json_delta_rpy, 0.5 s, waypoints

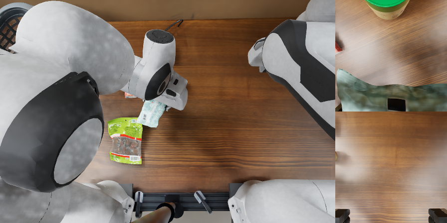R 335 -257 338, 0 2 -100, -2 -100 -2, 78. L 323 82 126, -26 10 -96, -42 -91 2, 66. Camera 26 26 902, 32 2 -95, 0 -100 -2

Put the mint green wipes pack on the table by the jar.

{"left": {"position": {"x": 2.1, "y": -47.1, "z": -65.8}, "rotation": {"roll": 0.7, "pitch": 0.7, "yaw": 0.9}, "grip": 0.79}}
